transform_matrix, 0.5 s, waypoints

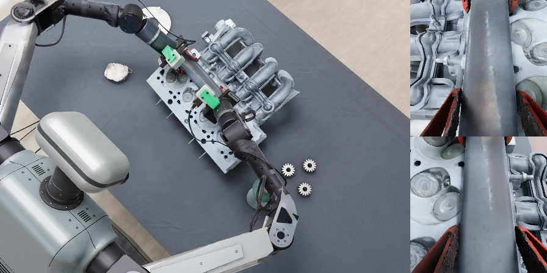R 524 -17 172, 40 66 -64, 89 -12 44, 50. L 541 115 172, 22 -74 -64, -90 10 -43, 50. Camera 153 -307 1424, 20 18 -96, 69 -73 1
right matrix: -0.214 0.892 0.399 0.524 0.742 -0.117 0.660 -0.017 0.635 0.438 -0.637 0.172; gripper: 0.050
left matrix: -0.381 -0.897 0.224 0.541 -0.667 0.099 -0.738 0.115 0.640 -0.431 -0.636 0.172; gripper: 0.050

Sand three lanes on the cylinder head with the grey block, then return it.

right matrix: -0.201 0.897 0.393 0.519 0.759 -0.111 0.641 -0.056 0.619 0.427 -0.659 0.162; gripper: 0.008
left matrix: -0.382 -0.900 0.209 0.533 -0.661 0.109 -0.742 0.079 0.646 -0.422 -0.637 0.167; gripper: 0.007
